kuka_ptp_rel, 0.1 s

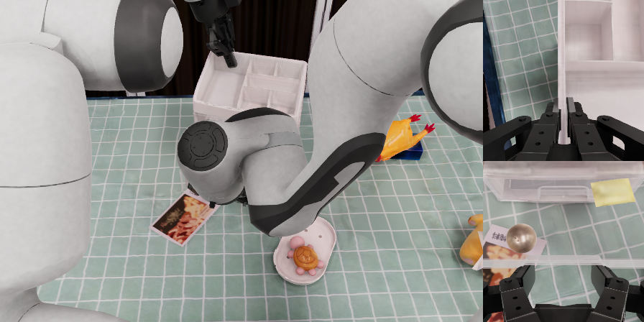R joints 15 15 25 -138 -72 153 69, 417 78 85, 46 -7 -89, -17 -99 -1, 56. L joints -7 34 0 -80 -21 111 56, 696 91 226, -7 -34 -94, -98 18 1, 5. Camera -159 37 795, 69 2 -72, 4 -100 1

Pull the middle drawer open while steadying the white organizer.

R: PTP_REL {A1 -0.44, A2 -1.09, A3 0.92, A4 -0.79, A5 2.99, A6 0.16, A7 -2.02}
R: GRIP(51.2)
L: PTP_REL {A1 -0.02, A2 0.00, A3 0.00, A4 0.01, A5 0.00, A6 0.08, A7 -0.02}
L: GRIP(0.1)
